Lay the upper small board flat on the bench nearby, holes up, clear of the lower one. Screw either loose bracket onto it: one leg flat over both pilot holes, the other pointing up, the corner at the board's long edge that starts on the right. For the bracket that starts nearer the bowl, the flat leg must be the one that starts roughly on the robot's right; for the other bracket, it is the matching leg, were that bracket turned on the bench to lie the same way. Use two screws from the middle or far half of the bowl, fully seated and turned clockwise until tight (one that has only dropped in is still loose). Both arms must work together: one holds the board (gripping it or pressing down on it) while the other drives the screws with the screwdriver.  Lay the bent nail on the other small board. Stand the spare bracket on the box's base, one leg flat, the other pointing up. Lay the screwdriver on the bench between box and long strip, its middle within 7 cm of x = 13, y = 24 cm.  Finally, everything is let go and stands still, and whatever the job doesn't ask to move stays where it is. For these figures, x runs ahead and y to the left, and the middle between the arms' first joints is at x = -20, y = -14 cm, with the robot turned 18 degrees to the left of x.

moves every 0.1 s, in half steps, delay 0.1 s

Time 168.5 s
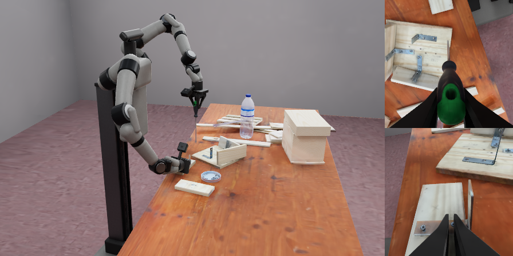C521 R495708680534532588592508461005e431624620 L507647717500600500421500561025e468546779

hold
R501502497500500500506
R501500497500500500506
hold
hold
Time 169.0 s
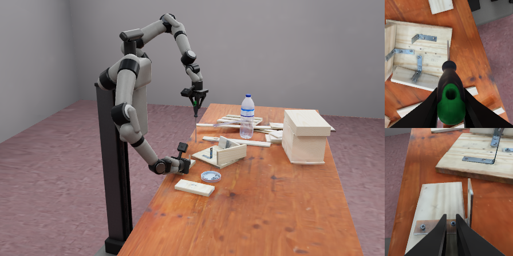C521 R495708680534532588592508461010e431623620 L507647717500600500421500561025e468546779

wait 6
R492492503497500497500
R483484506494500494500
R472490510493500492500
R470500504494500494500
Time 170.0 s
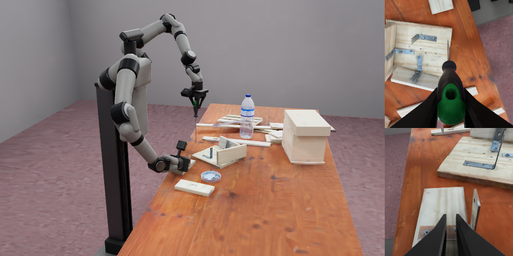C521 R493706681537533587592504460010e430622619 L507647717500600500421500561025e468546779

R472504506
R477500506497498497500
R480500505
R482500504
